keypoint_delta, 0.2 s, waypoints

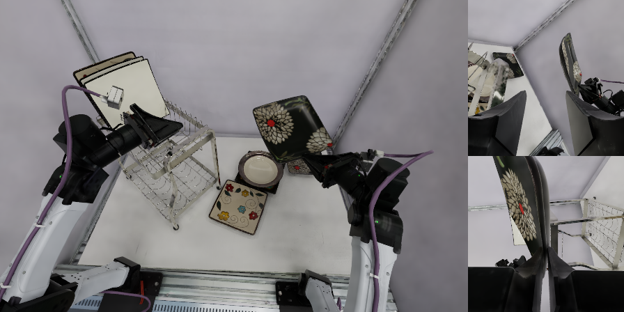R 213 444 365, -38 16 91, 10 99 -13, 5. L -156 370 404, 70 -5 71, 44 -76 -48, 50. Camera 874, 1 77 64, 100 -1 0

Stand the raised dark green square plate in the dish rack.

R489493480482517488480507487 L569495477494521514504539484
